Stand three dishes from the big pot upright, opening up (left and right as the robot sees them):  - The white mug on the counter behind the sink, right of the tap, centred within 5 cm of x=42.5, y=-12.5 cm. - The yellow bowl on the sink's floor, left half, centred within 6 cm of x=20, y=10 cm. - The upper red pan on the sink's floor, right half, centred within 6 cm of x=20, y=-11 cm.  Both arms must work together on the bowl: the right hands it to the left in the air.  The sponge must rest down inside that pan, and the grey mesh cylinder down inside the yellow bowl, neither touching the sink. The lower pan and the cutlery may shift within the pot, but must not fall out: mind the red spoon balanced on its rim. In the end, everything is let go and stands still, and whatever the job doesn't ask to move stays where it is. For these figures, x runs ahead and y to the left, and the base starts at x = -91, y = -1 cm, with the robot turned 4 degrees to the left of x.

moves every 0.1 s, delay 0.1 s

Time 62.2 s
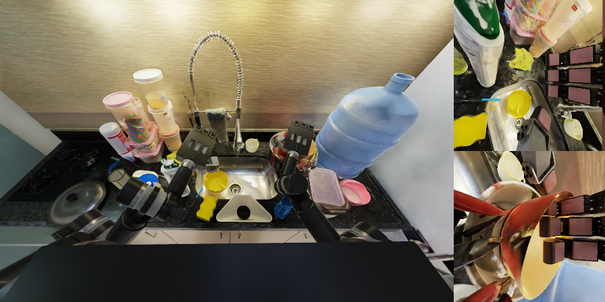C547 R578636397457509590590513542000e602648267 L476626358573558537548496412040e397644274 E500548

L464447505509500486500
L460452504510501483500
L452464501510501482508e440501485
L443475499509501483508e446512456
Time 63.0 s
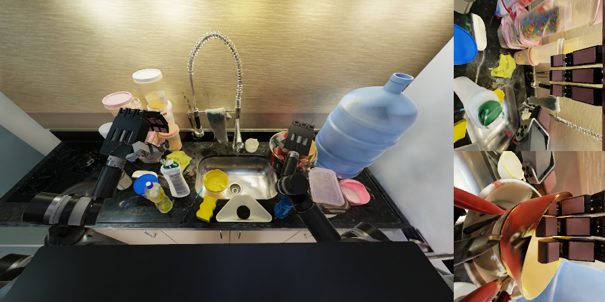C547 R578636397456509589590513543000e603648267 L435597355591505542542498409055e362647248 E500548

L441522484499496496500e477492430
L442525483497495499500e485488433
L445527481495496501509
L445530480493495502509
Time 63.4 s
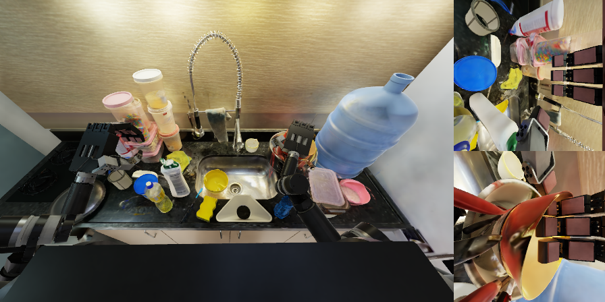C547 R578636397456509589590513543000e603648267 L410606348589501546546494411061e352643219 E500548

L447532482492494504507
L448532483492494504500
L450535485491495505506
L451538488490495506505
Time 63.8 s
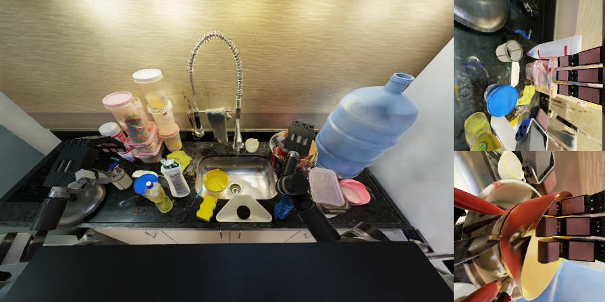C547 R578636397456509589590513543000e603648267 L387619340584511552553487417074e345633199 E500548

L454541493490495505506
L456543497490495505500
L464537502492496504500
L472532506493497503500
